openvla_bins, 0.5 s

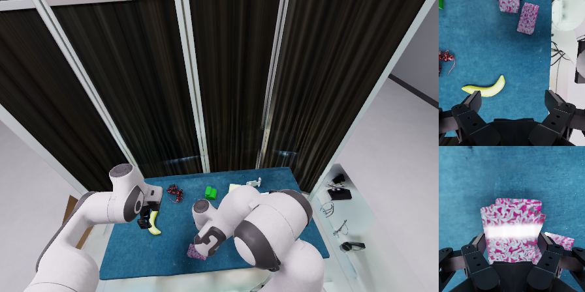R -63 484 1019, 4 71 70, 4 70 -71, 69. L -298 309 828, 4 71 70, 3 70 -71, 85. Camera 1108, -4 -70 -71

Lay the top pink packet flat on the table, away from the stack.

155 117 153 125 128 129 159 128 128 128 128 128 128 255
